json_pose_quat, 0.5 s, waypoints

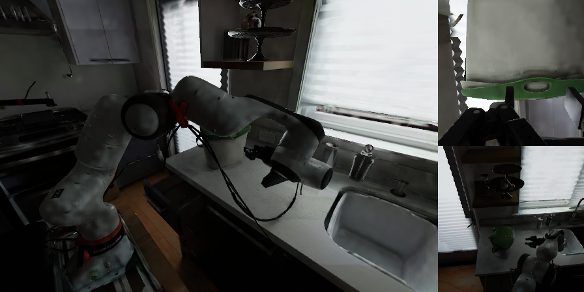R 585 -168 180, 23 96 -16, -96 25 8, 53. Camera 5 -587 541, 61 66 -44, 73 -68 -1
{"arm": {"position": [0.585, -0.168, 0.180], "rotation": [0.493, -0.444, 0.617, 0.422], "gripper": 0.053}}

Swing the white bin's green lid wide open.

{"arm": {"position": [0.595, -0.154, 0.190], "rotation": [0.542, -0.450, 0.563, 0.432]}}
